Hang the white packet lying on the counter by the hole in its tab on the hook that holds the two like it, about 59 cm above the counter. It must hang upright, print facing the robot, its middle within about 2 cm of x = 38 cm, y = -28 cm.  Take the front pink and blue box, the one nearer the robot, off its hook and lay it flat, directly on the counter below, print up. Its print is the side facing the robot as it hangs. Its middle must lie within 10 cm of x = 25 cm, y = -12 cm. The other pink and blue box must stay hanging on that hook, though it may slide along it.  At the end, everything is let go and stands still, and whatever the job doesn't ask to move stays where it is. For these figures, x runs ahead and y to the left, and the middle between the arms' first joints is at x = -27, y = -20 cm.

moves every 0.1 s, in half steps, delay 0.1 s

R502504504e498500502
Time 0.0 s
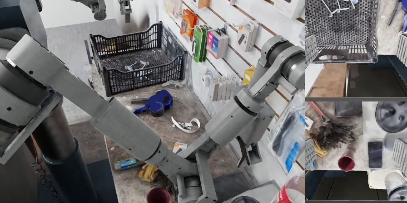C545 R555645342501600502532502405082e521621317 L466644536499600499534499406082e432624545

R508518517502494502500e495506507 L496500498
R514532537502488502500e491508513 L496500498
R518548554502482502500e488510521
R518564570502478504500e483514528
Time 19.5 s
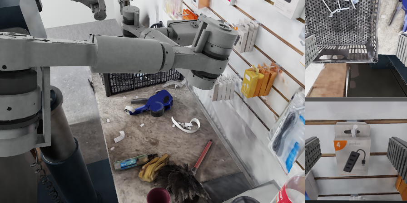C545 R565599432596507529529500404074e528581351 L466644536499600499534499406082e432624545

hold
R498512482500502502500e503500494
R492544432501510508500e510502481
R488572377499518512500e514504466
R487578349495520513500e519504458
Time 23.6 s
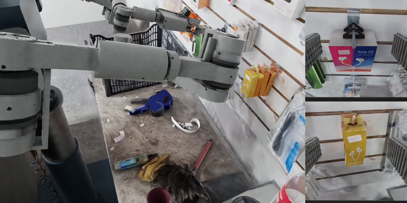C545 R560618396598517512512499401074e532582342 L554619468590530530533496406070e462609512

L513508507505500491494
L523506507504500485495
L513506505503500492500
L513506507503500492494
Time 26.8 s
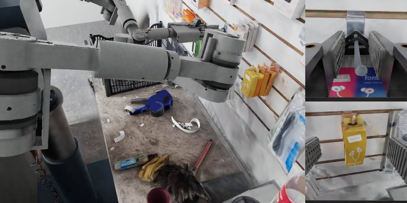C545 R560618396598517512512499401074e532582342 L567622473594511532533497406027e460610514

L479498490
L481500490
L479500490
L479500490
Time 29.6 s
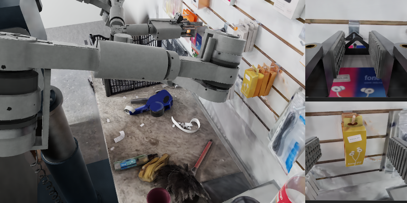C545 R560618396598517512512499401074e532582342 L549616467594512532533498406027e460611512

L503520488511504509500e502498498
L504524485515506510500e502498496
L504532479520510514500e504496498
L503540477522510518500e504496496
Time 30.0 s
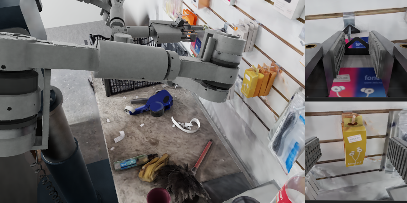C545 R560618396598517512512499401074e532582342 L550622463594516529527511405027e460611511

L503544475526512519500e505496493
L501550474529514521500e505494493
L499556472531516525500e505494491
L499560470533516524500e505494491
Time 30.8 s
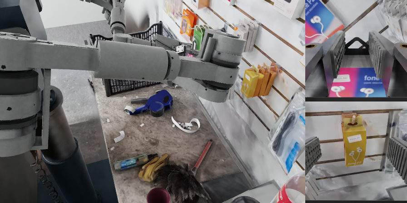C545 R560618396598517512512499401074e532582342 L548650451589542518485563424027e463608508

L483578476540526530500e507492489
L477580478540530530500e507490491
L474582483538530530500e507490491
L472582485540532530500e507490487
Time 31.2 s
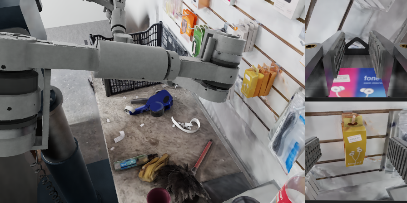C545 R560618396598517512512499401074e532582342 L544666447582556514458574448027e464606506

L468580487540534532500e507490487
L463580490538534532500e507490487
L461578492536534530500e507490487
L459576495534536530500e507490487
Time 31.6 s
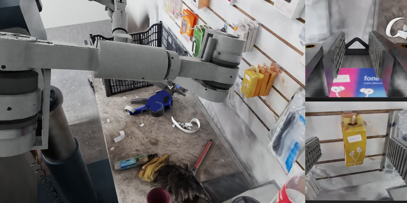C545 R560618396598517512512499401074e532582342 L535686444568572512428569490027e466604503

L458574499532538531500e507488489
L456570501530538531500e507488491
L454566503527538529500e507490489
L454562505523538528500e505490489
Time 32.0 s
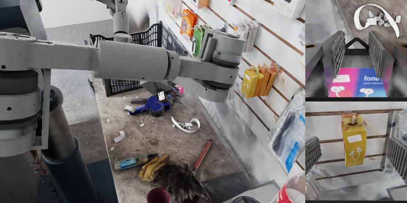C545 R560618396598517512512499401074e532582342 L526700444555583511417552523027e467602501

L455558507521538528500e505490489
L455552509521538526500e507490487
L457548507519538526500e506490485
L458544507515536524500e504490485
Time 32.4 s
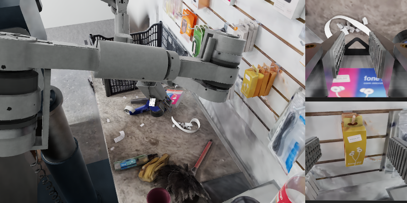C545 R560618396598517512512499401074e532582342 L515712445539591511421528554027e468600498

L463540508513534523500e505490487
L463538508513534523500e504490485
L466532506508534519500e505490487
L470528505506532517500e505490491
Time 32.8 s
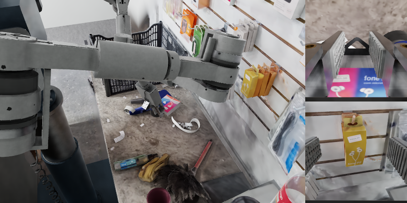C545 R560618396598517512512499401074e532582342 L507721446526596510435510576027e469598495

L475524507506530517500e503492490
L476522503504528516500e503492490
L478520500502528514500e503490490
L482518504501526512500e503490492
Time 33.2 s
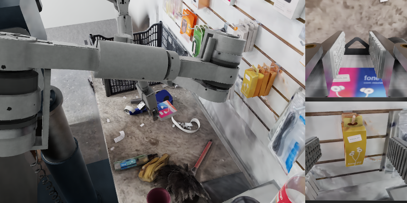C545 R560618396598517512512499401074e532582342 L501726447516598508454501589027e470596493

L486516504499524510500e503492492
L488512501499522508500e503492492
L492510501499520506500e503494492
L494510501499518506500e501496492
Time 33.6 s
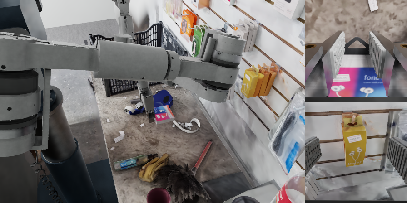C545 R560618396598517512512499401074e532582342 L498729447510599504470499595027e470595492

L494508501499516506500e501496492
L498506500498516504500e501496494
L500506500498514502500e501496494
L500504498498512502500e501496494
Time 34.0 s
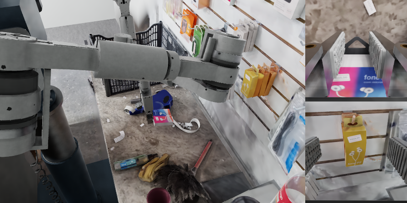C545 R560618396598517512512499401074e532582342 L497730447507600502482500598027e471594490

L500502500498510502500e502498496
L500502500500506500500e500498496
L500502500500504500500e500500496
Le500500498
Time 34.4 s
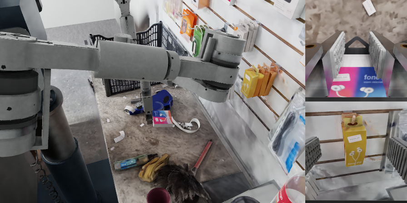C545 R560618396598517512512499401074e532582342 L497731447506600501487500599027e471593490

Le500500500
hold
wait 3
L502510502
L502520504
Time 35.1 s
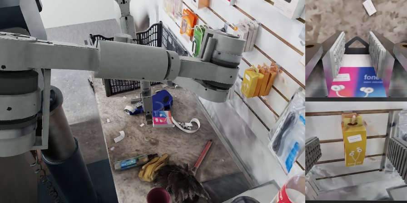C545 R560618396598517512512499401074e532582342 L498731447507600501487500599027e470594489

L500522504
L499524506
L499524506
L498522504e487530508
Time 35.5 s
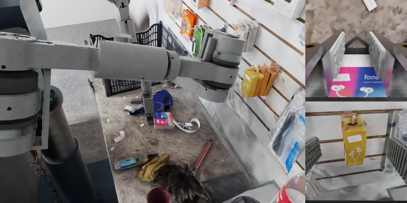C545 R560618396598517512512499401074e532582342 L498736448507600501488500599027e469598489

L500522504e487532508
L496522500
L498518500
L498516500
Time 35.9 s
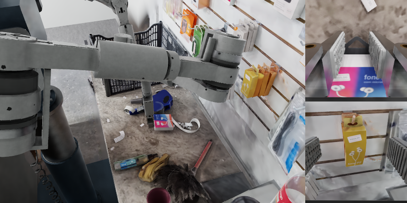C545 R560618396598517512512499401074e532582342 L498740449507600501488500599027e467603490

L500508500500500500521
L498502500500500500521
L500500500500500500516
hold
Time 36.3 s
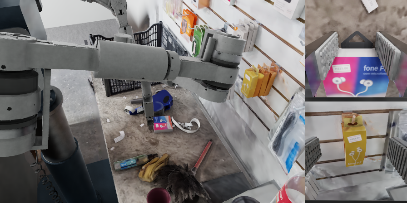C545 R560618396598517512512499401074e532582342 L498741449507600501488500599046e466604489

hold
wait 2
L500488500
L500476500
L500484500
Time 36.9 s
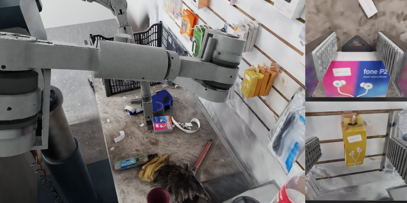C545 R560618396598517512512499401074e532582342 L496739448506600501488500599046e467603490

L502482500e504496516
L502474500e504490520
L500484498
L500484500
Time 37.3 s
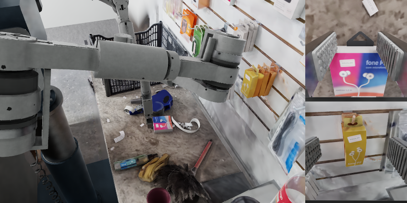C545 R560618396598517512512499401074e532582342 L497736447506600500488501599046e468600492

L500476500
L502484500
L502496500
hold
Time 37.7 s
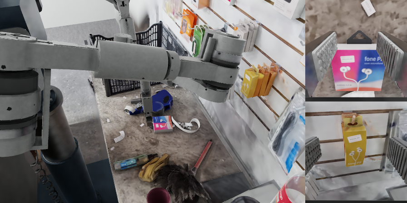C545 R560618396598517512512499401074e532582342 L497733447506600500488501599046e469597494

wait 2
L496488502e503492508
L487454506500498504500e513468525
L476414505e519442544
L474386501e520426556
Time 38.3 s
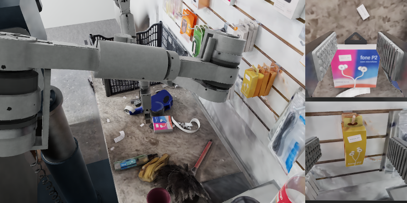C545 R560618396598517512512499401074e532582342 L493724449504600501487500599046e471591499

L480372502e517418558
L488382501498502496500e510428549
L494422501e504452534
L498468500e501482512
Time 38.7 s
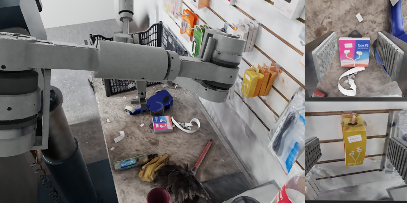C545 R560618396598517512512499401074e532582342 L490701448506600499488501599046e474579508

L500494498
hold
hold
hold
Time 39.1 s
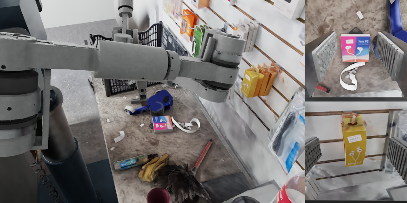C545 R560618396598517512512499401074e532582342 L491700449506600499488501599046e474576509

hold
hold
hold
hold
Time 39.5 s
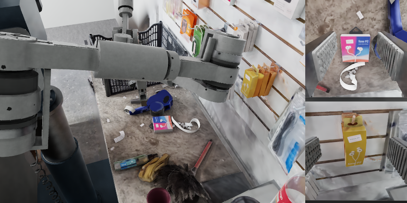C545 R560618396598517512512499401074e532582342 L491700449506600499488501599046e474576509

hold
hold
hold
hold
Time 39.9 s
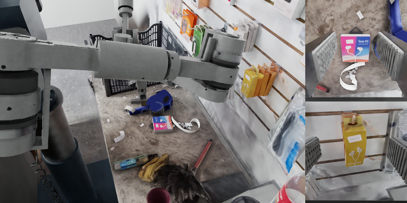C545 R560618396598517512512499401074e532582342 L491700449506600499488501599046e474576509

hold
hold
hold
hold
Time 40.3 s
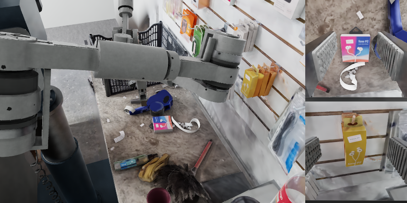C545 R560618396598517512512499401074e532582342 L491700449506600499488501599046e474576509

done
